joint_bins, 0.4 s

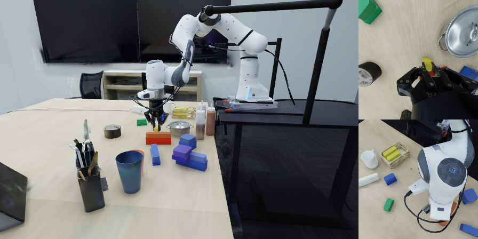R joints 9 56 26 -99 -40 146 -20, 522 370 55, 0 0 -100, -98 21 0, 26. Camera 282 1336 430, 12 -94 -31, -99 -12 0

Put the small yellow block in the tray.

102 84 148 90 141 121 137 0
